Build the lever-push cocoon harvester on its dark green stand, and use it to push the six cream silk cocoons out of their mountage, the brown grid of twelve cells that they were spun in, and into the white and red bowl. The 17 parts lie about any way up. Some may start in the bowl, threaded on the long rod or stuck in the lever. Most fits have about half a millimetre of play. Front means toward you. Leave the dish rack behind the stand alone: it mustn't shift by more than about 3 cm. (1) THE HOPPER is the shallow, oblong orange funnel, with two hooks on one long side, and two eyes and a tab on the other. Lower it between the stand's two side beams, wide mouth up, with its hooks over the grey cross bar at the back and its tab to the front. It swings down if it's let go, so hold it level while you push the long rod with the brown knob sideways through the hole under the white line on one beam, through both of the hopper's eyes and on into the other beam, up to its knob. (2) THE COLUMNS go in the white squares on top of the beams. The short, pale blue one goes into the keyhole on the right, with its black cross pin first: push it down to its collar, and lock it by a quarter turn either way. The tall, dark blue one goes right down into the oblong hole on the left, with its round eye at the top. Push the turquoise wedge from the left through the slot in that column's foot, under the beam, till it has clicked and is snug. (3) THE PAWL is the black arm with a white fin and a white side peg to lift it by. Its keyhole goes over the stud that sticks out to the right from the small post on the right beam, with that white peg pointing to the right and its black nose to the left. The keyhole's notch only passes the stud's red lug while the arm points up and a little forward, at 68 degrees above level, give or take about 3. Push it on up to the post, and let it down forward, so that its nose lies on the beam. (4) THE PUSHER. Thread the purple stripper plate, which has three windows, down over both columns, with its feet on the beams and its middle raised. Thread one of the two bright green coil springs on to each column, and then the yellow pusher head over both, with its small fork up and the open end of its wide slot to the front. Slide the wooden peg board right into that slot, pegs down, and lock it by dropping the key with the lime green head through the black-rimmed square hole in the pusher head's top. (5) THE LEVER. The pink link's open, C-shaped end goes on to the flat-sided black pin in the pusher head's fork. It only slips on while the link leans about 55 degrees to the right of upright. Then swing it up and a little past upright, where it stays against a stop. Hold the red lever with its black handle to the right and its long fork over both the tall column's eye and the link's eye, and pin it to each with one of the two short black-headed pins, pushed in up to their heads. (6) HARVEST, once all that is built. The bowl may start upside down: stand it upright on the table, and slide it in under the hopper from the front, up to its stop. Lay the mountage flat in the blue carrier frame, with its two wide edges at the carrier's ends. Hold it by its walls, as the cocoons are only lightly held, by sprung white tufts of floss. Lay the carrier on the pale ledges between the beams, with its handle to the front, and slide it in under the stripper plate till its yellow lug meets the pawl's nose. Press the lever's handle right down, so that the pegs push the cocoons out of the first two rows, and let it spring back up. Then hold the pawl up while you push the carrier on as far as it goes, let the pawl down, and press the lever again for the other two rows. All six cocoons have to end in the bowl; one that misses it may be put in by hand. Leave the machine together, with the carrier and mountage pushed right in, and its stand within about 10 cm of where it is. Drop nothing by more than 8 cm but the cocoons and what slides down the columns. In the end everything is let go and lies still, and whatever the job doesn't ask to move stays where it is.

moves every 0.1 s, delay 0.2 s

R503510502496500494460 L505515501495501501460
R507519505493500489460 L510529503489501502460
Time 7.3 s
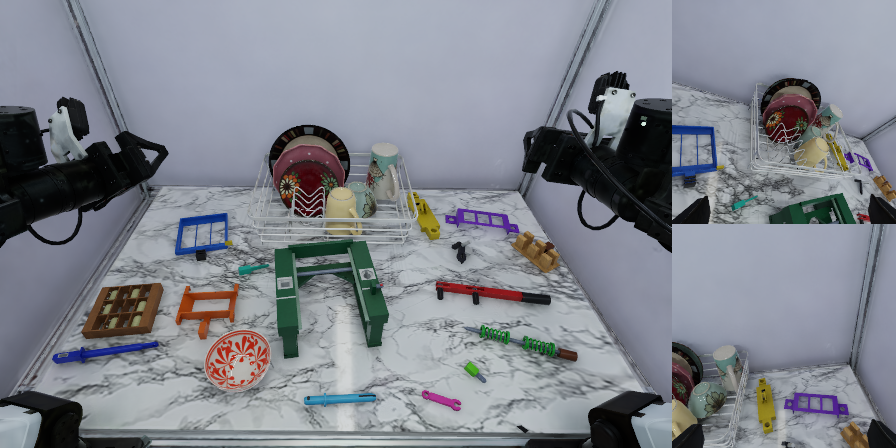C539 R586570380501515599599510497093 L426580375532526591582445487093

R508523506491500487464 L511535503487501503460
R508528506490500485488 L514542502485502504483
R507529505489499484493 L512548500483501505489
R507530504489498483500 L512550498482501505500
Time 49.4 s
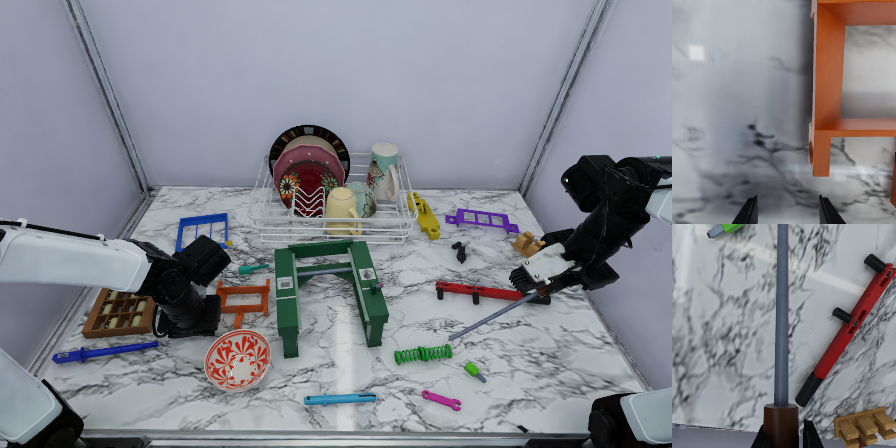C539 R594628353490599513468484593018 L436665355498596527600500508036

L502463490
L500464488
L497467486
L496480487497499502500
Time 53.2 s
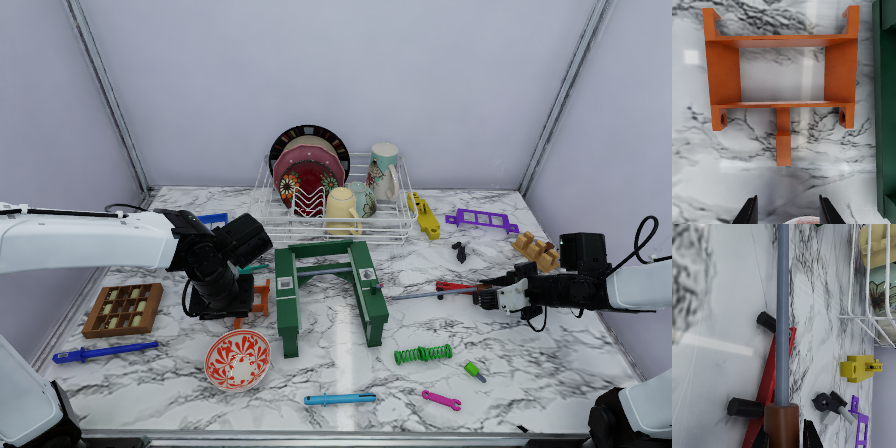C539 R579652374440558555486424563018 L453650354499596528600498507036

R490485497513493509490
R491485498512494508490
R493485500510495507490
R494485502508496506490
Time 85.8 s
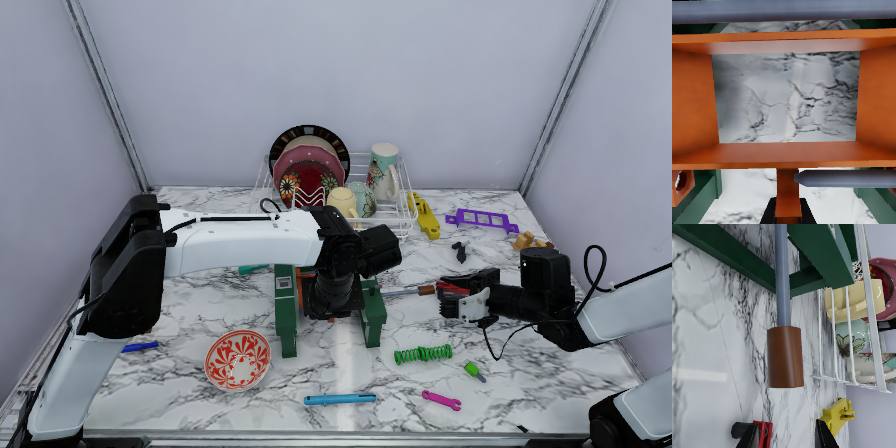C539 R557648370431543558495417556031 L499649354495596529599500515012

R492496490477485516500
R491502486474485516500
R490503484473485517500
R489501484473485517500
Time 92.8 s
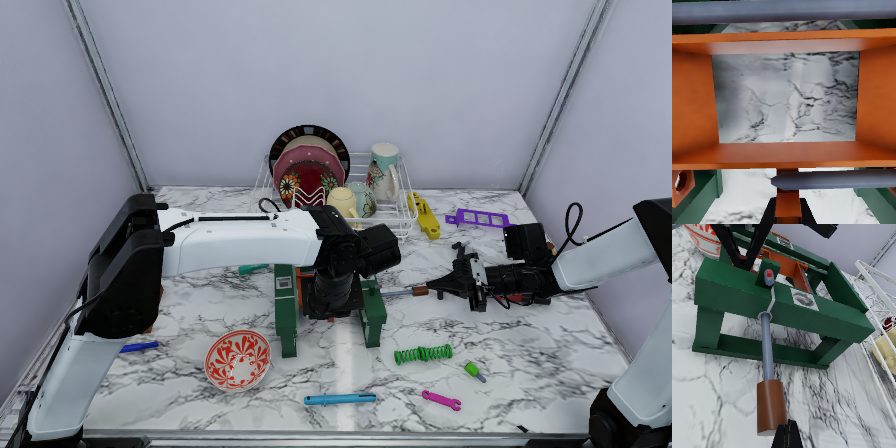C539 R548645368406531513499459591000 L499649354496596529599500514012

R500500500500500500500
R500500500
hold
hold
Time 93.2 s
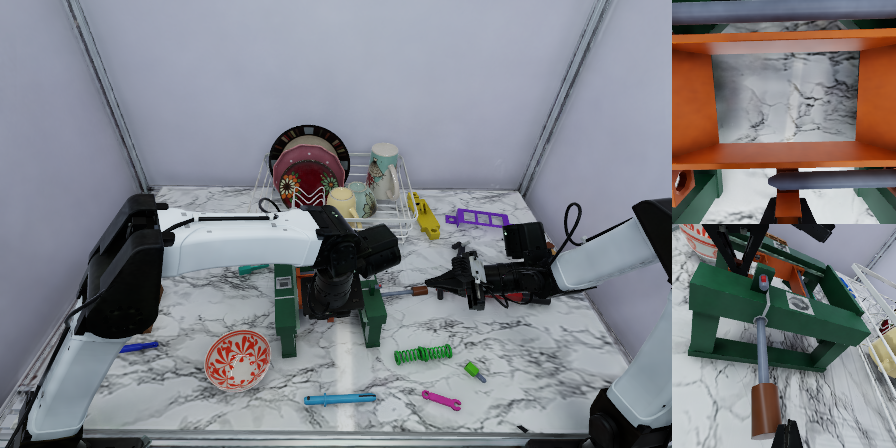C539 R547644368406530513499459591000 L499649354496596529599500514012

hold
hold
R504501500499501498500
R507502500499502497500
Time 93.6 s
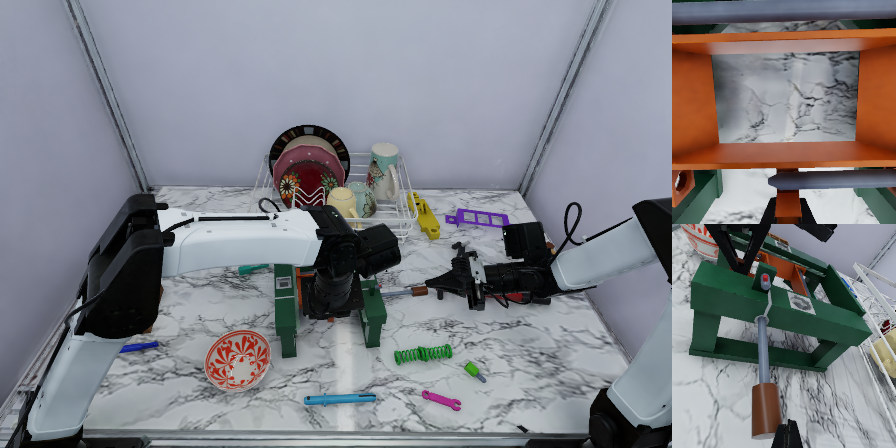C539 R547644368406531513499458591000 L499649354496596529599500514012

R508505499499502497500
R507506499500502497500
R506506500
R503506499
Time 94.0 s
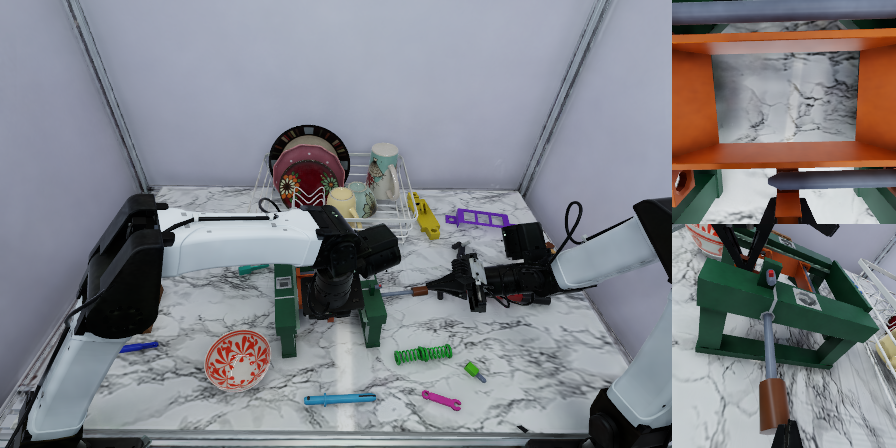C539 R548645367406532512498460592000 L499649354496596529599500514012

R502507498
R502507498
R501507499
R500506500
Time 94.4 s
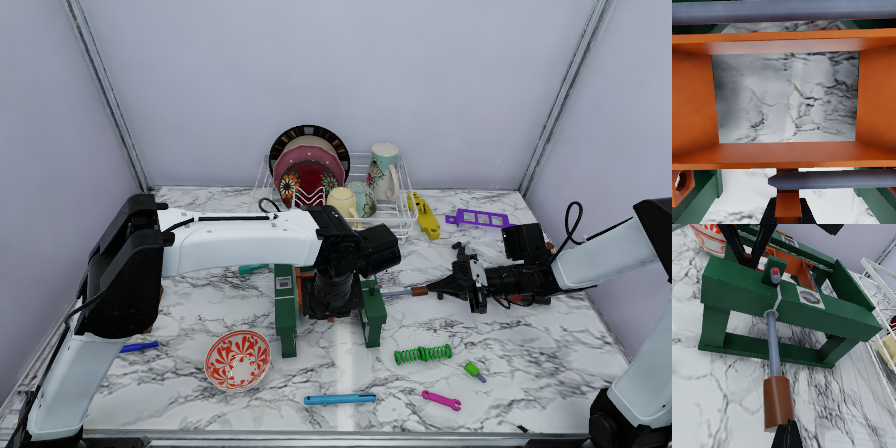C539 R548646367406533511497460592000 L499649354496596529599500514012

R500506500
R500506500
R500506499
R500506499
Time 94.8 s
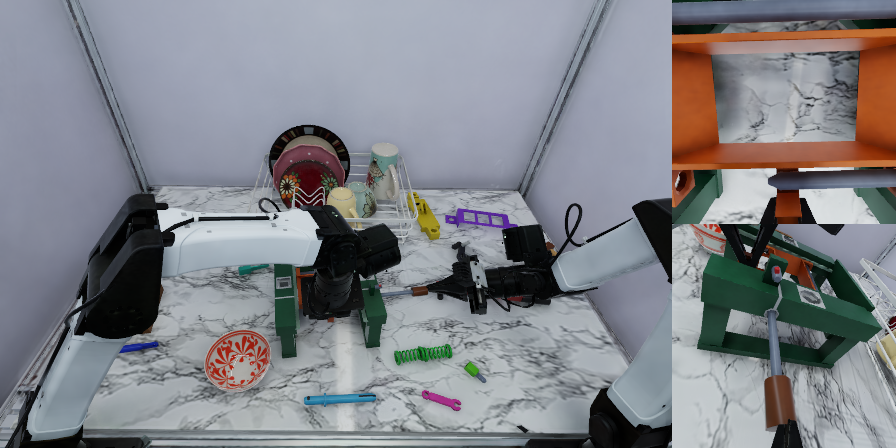C539 R548646367406532512498459591000 L499649354496596529599500514012

R500506499
R500505499
R500503500
hold
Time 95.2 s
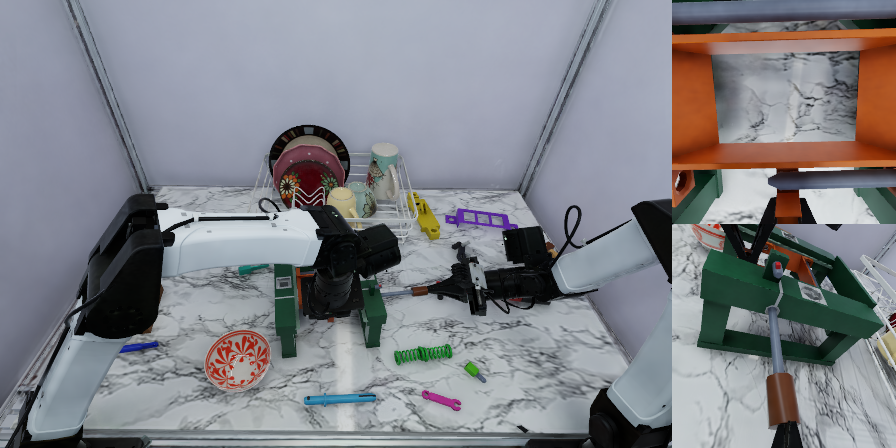C539 R548647367407533513498459591000 L499649354496596529599500514012

hold
hold
hold
R498499498499498501500
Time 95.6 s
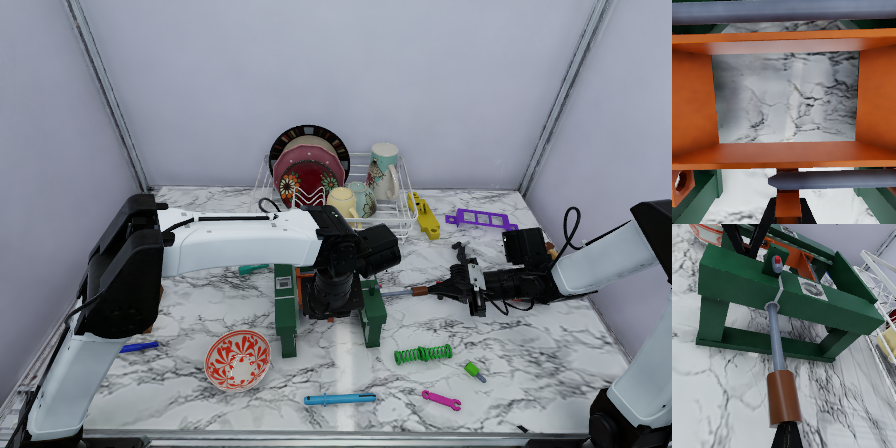C539 R548647367407534514499459591000 L499649354496596529599500514012

R497499496
R497498495499497502500
R496498494499497502500
R493497494499497502500
R491498494499497502500
R489497494499497502500
R487497493500497502500
R484497493500496502500
R500500500500500500500
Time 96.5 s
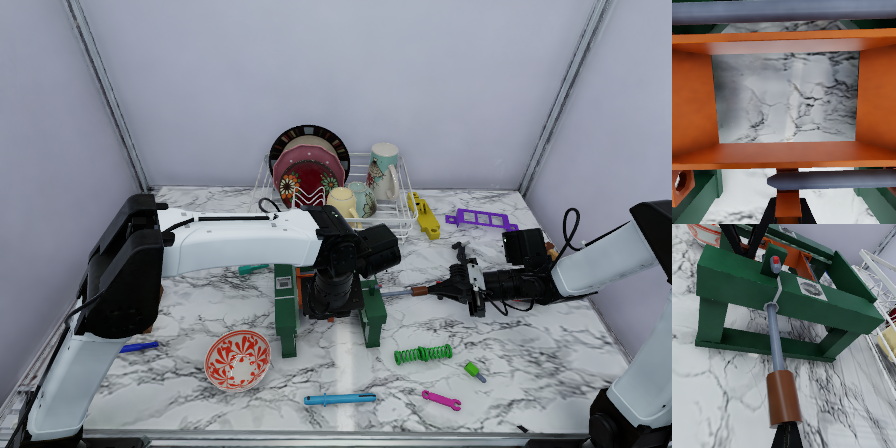C539 R548648367407534515500460592000 L499649354496596529599500514012

R500500500
hold
hold
R497498497500498501500
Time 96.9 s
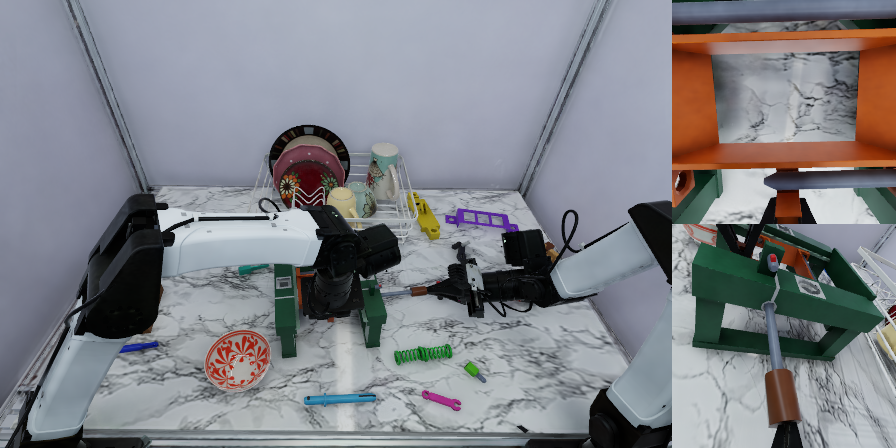C539 R547648367407534516501460592000 L499649354496596529599500514012

R495497495500496502500
R495497495500496502500
R494496493500495503500
R493495491500494503500
R491494490500493504500
R489493488500492504500
R489493488500492504500
R488493488500493504500
R487493488500493504500
R485493488500493504500
R486493489500493504500
R487494491500495504500
R488494492500495504500
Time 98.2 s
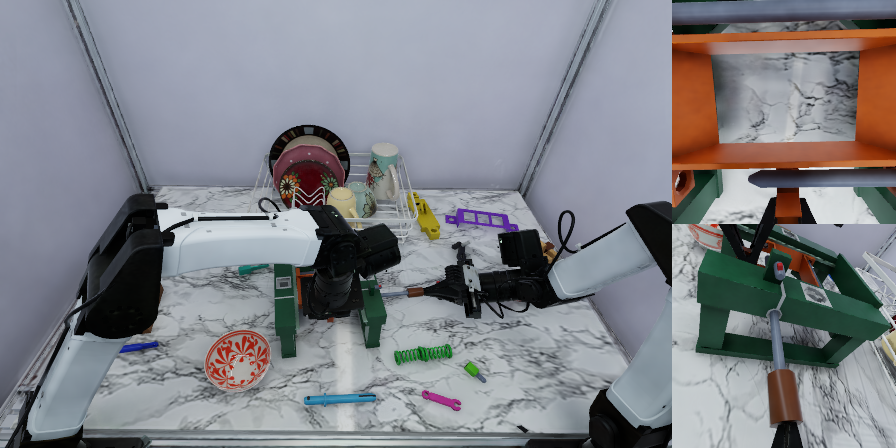C539 R545647366407534514499460592000 L499649354496596528599500514012

R487494492500495503500
R488494493500496503500
R488495493500496503500
R488495493500496503500
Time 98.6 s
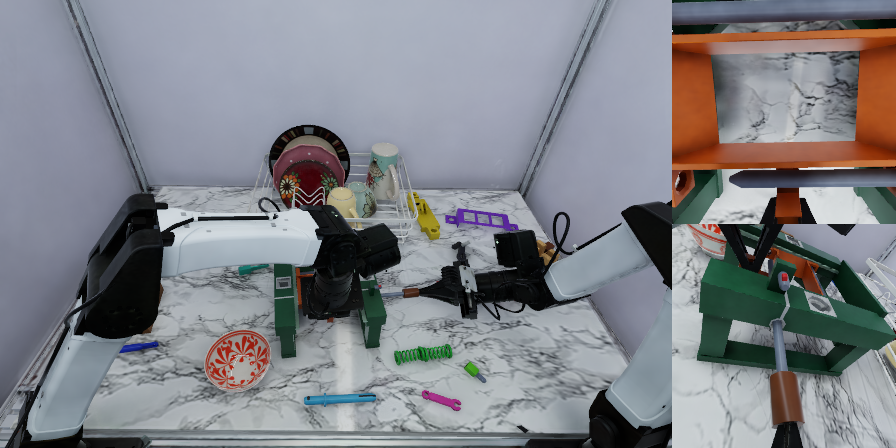C539 R543647365406533513498460592000 L499649354496596528599500514012

R488495493500496503500
R489495495500497502500
R489495495501498502500
R488495495501497502500
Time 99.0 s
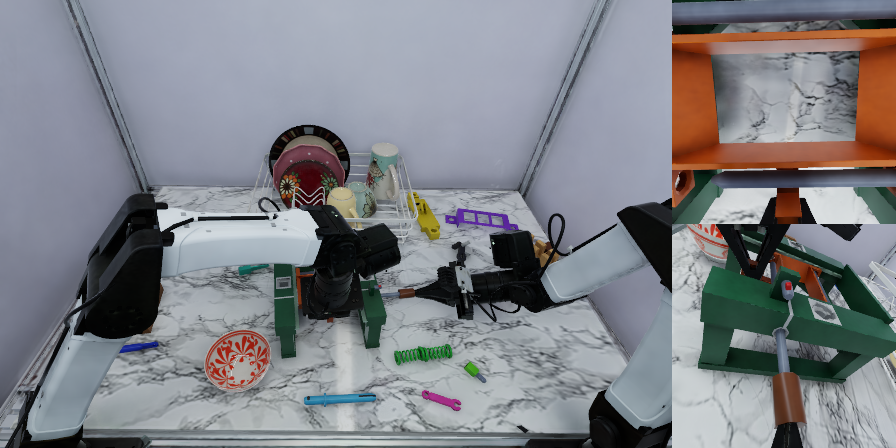C539 R541647364406533512498460592000 L499649354496596528599500514012

R488495495501497502500
R488495495501497502500
R488495495501497502500
R488495495501497502500
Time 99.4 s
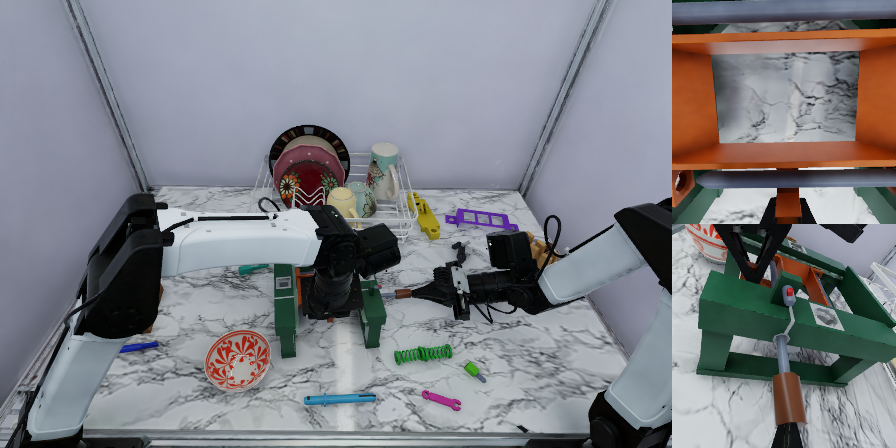C539 R539647364406533512498460592000 L499649354496596528599500514012

R488495496501497502500
R488495496501497503500
R488495496501497503500
R488495496501498502500
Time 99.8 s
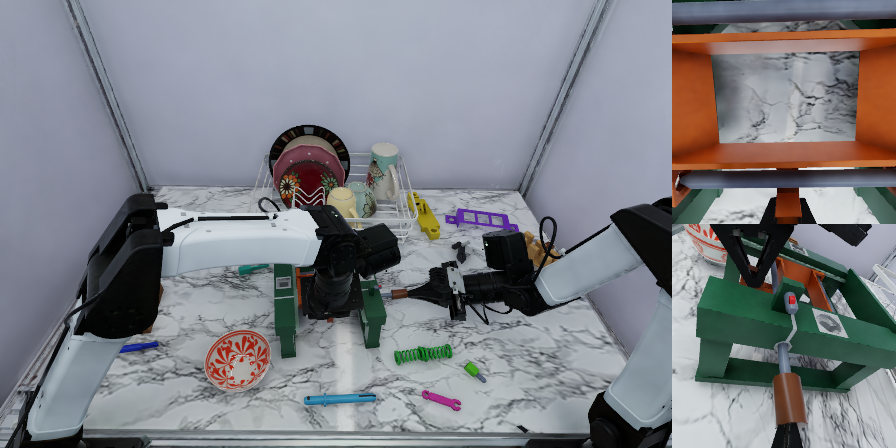C539 R537647364406533511497460592000 L499649354496596528599500514012

R490494497
R492494500
R492495501
R492495502
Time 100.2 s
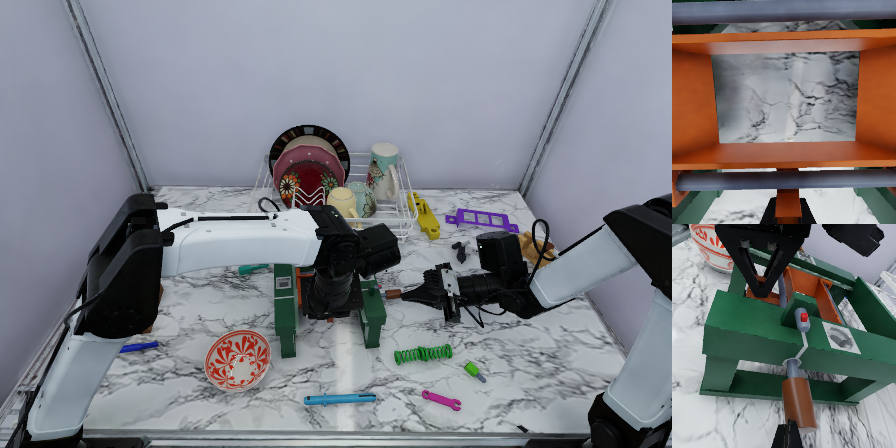C539 R534647362406532509495461592000 L499649354496596528599500514012

R494496504
R494497505
R494497505
R494497505502502501500
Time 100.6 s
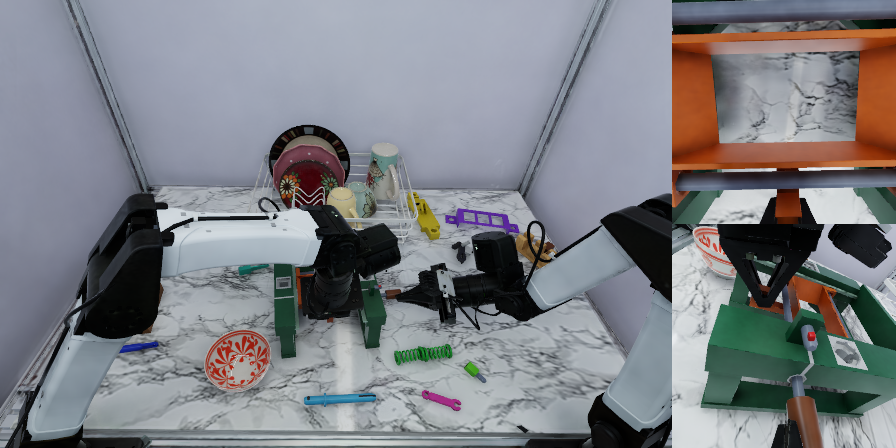C539 R532646360405531508494461592000 L499649354496596528599500514012

R494496505502502501500
R494496506503502501500
R493496506502502501500
R495496506
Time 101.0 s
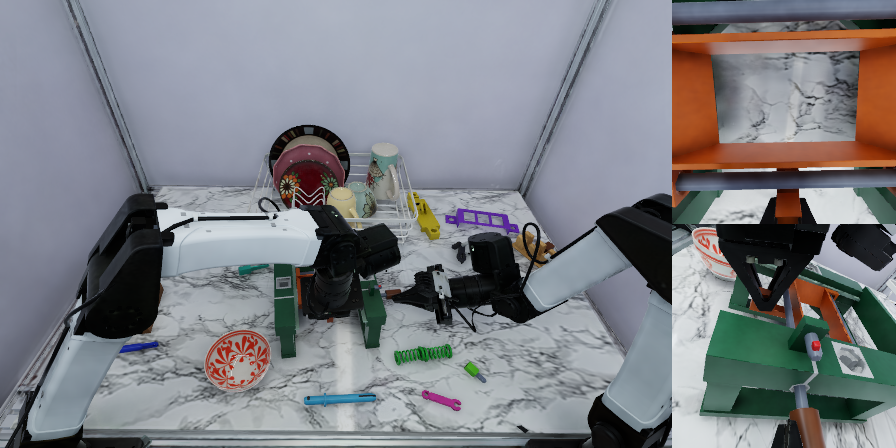C539 R530646360405531508494461592000 L499649354496596528599500514012

R497496506
R499495507503502501500
R499495507503502501500
R499495507503501501500
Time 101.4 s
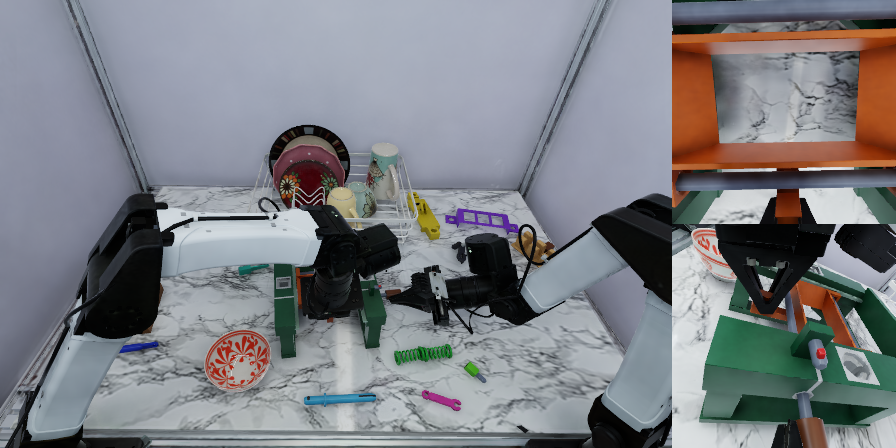C539 R529647360405531508495461592000 L499649354496596528599500514012

R499495506
R499495506
R499495506
R499496506
R499496506
R499496506
R499495505
R499495505
R499495505
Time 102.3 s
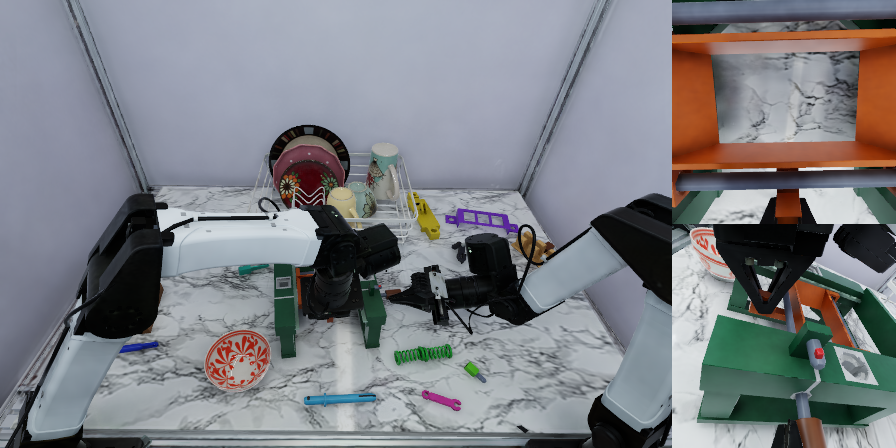C539 R529647360405531508495461592000 L499649354496596528599500514012

R499495504
R499495504 L501500500500500500514
R499495504 L501500500500500500514
R499495504 L501500500500500500513
R500496504 L495501500
R500496504 L494501500
R499496504 L494501499
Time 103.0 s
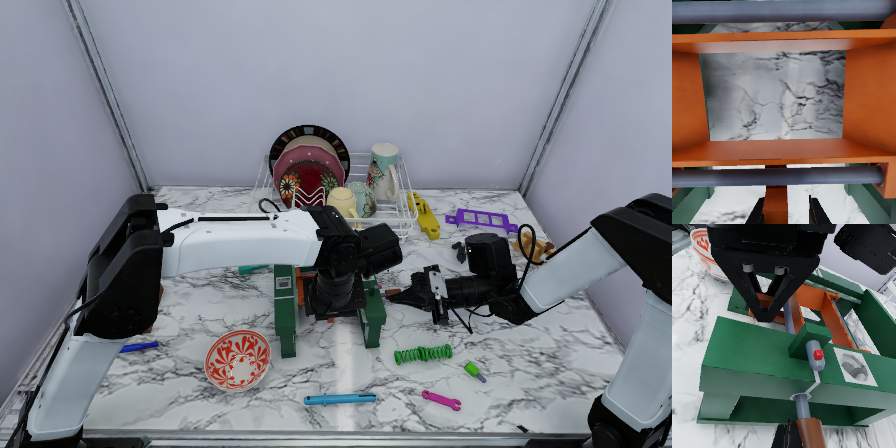C539 R528646360405531508495461592000 L500649354498596529599498514025

R499496503 L495501499
R499496503 L495501499
R507496504503505499500 L495501499
R514496504504508497500 L495501500
R520497505504508497500 L495502500
R525497506504508497500 L495502500
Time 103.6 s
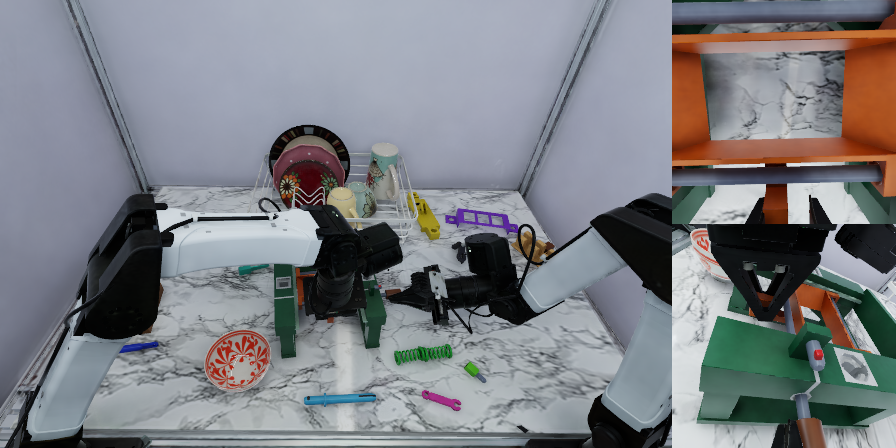C539 R528646360405531508495461592000 L500648354498596529599498514025

R526500508503506498500 L495503500
R524502509503505498500 L495503500
R520504507502504497500 L494503500
R514508505499503497500 L495503500
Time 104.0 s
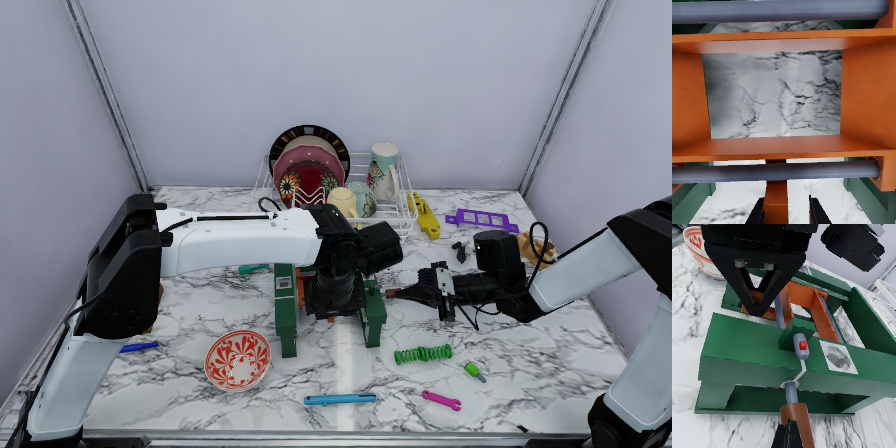C539 R532644362405530512498458591000 L501648354498596529599497514025

R508510500497501497500 L495503500
R505511495495499497500 L495503499
R502514493493498497500 L496503499
R500517492492498497500 L497503499
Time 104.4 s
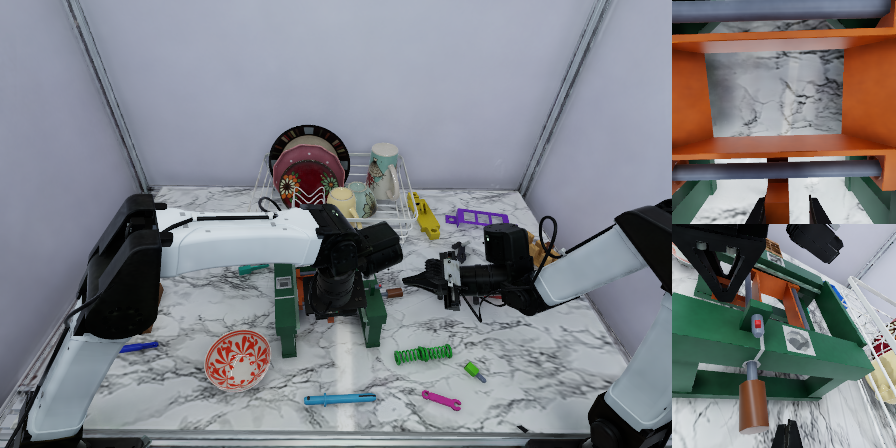C539 R535642368406529519503452587000 L500648354498596529599498514025

R501519490491498497500 L497503500
R500520487491498496500 L497503500
R500518486491498497500 L498503500
R500517486492498497500 L498503499
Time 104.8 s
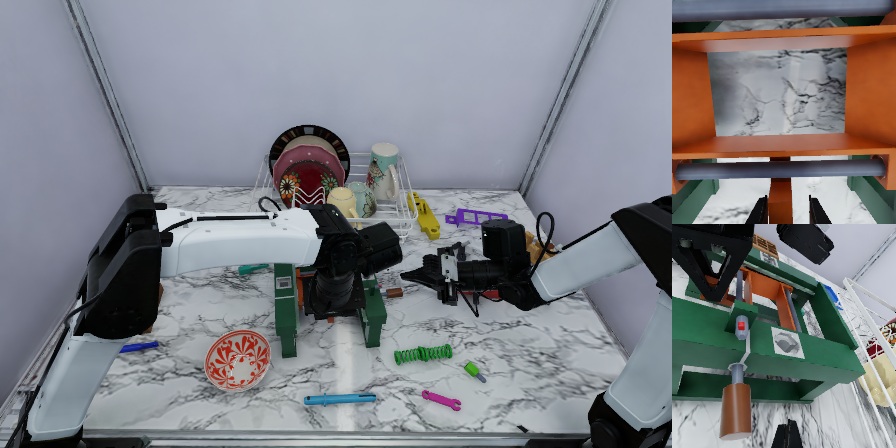C539 R535641370406529520503451587000 L500648354497596528599499514025

R500517484491498497500 L498503499
R500517484491498497500 L498503500
R500516483491498497500 L498502500
R500516483491497497500
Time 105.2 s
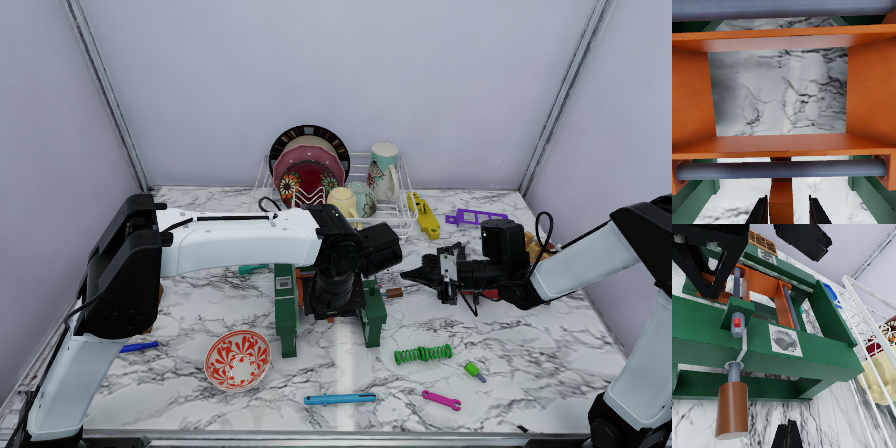C539 R535641371407529520503450587000 L500648354497596528599499514025

R500516483491497497500
R501515484492497498500
R502513486493498498500
R502511489495498499500
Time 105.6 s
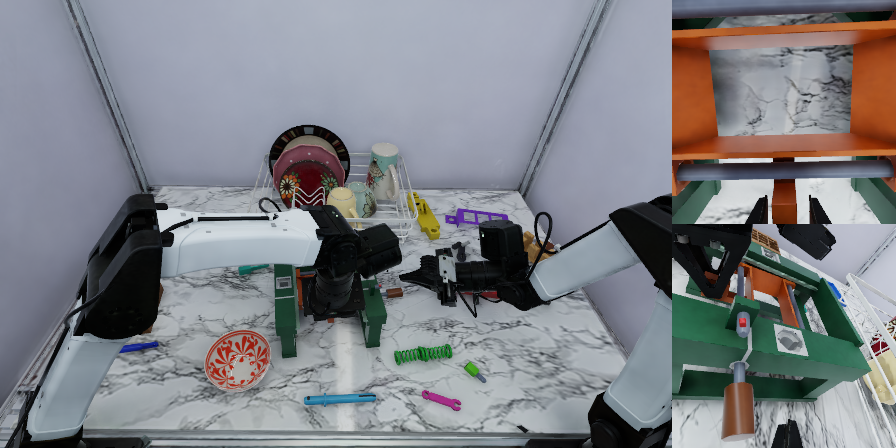C539 R534642370407531519502452588000 L500649353497596528599499514025

R502508491496498499500
R500503494
R500500496
R500500498
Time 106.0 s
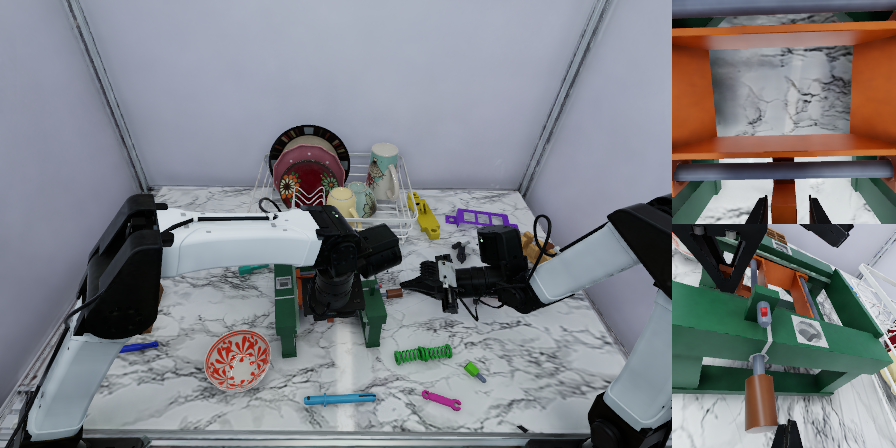C539 R535645367407533517501457590000 L500649353497596528599499514025

hold
hold
hold
hold
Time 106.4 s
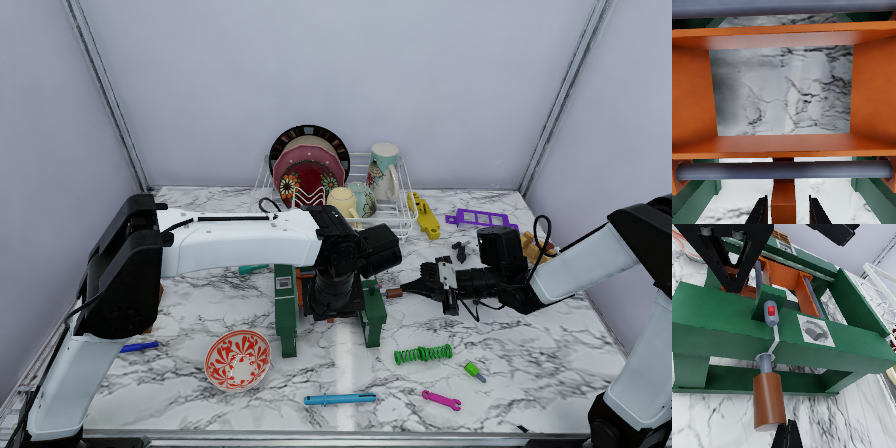C539 R535646367407534516500458591000 L499649354497596528599499514025

hold
R499497501 L500498499
R498496501501500501500 L500495498
R498495501 L501492498
R497494501502499502500 L501490498
R496494500 L502487497
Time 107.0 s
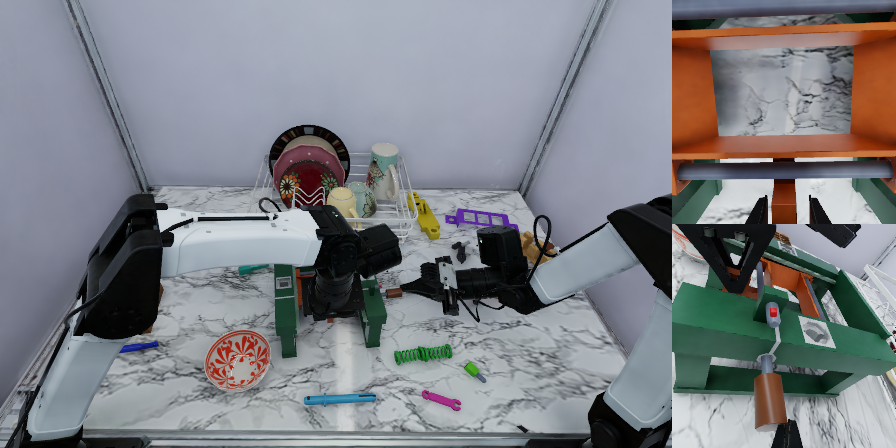C539 R535646366407533515500458591000 L499649353496596528599500514025

R495493500502498502500 L504484498
R495493499502498502500 L506481498501500497500
R494493499502498502500 L508479498502500496500
R494493499502498502500 L508479497502500496500
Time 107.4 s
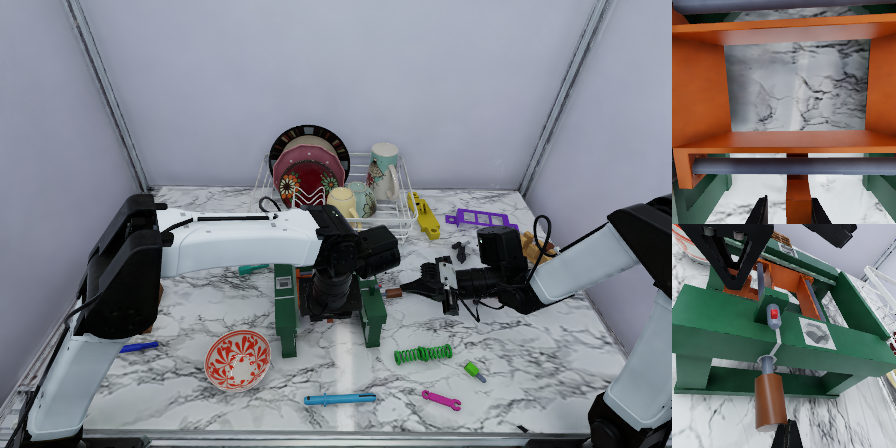C539 R535645366407533515499458591000 L498648353494596527599503514025

R493493499502498502500 L507477497502500496500
R493492500502498502500 L507476497502500496500
R493492500503498502500 L507475498502499496500
R493492501503499502500 L507474498502499496500
